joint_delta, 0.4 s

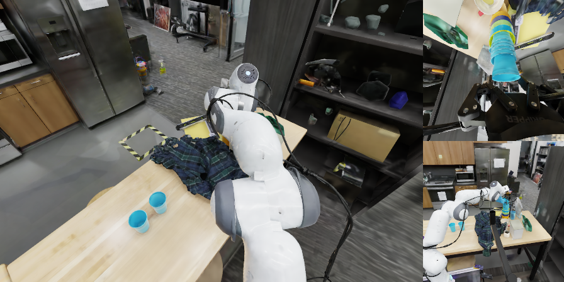R joints -45 33 -9 -74 11 152 -7, 548 -692 359, 45 -55 -71, 78 63 1, 73. Camera 142 37 904, 40 -56 -73, -80 -59 1

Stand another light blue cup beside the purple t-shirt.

R504492483584486407521486
